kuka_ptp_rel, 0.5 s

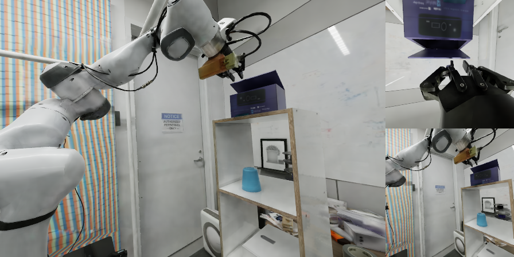R joints 79 51 -127 -114 103 108 -72, 645 -85 472, 90 21 -38, -23 97 -1, 34. Camera 153 -453 247, 56 83 4, 83 -56 -7

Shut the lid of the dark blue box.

PTP_REL {A1 1.62, A2 1.20, A3 1.12, A4 -4.74, A5 2.55, A6 0.94, A7 -3.57}
GRIP(33.8)
